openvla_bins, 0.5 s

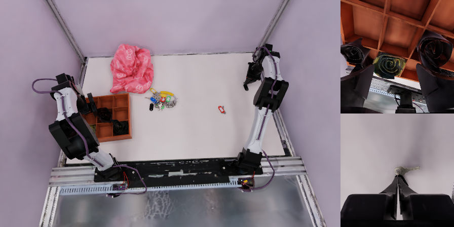R 462 -192 1142, -8 19 98, 96 28 3, 3. L -424 18 939, -16 32 93, 91 -33 27, 88. Camera 947, 0 -47 -89

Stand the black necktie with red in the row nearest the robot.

128 128 128 128 128 128 0 171 107 142 137 124 102 249
